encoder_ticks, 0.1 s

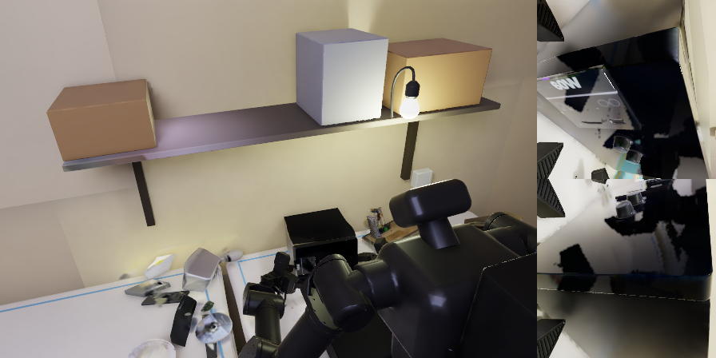R joints 3 -21 20 -105 -11 22 19, 500 -52 22, 68 60 -42, 66 -75 0, 108. L joints -12 30 -18 -84 13 10 -45, 516 101 23, 49 -77 -42, -84 -54 0, 108. Camera -503 522 1060, 84 -23 -48, -29 -96 -4
2085,1807,2274,858,1925,2299,2263,108,1913,2385,1841,1094,2199,2166,1534,108

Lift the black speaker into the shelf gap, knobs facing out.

2096,1802,2280,837,1919,2297,2272,108,1924,2384,1839,1081,2202,2158,1527,108
